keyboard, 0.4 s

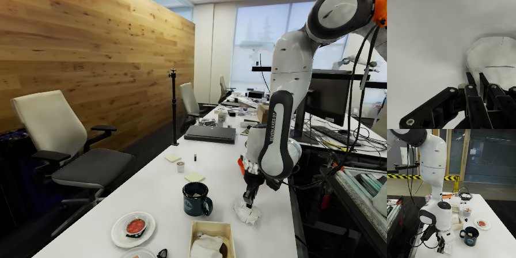R 238 549 627, -1 100 0, -60 -1 -80, 9. Camera 564, 0 33 94, 100 -1 0

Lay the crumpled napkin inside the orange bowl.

> a4 r62 s5 x9
